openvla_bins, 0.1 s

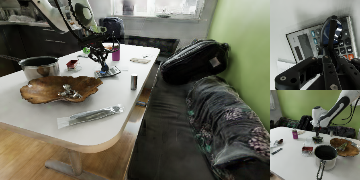R -192 -150 797, 24 84 48, -97 24 5, 7. Camera 331, 6 -87 -49

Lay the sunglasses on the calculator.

128 128 128 128 128 128 9
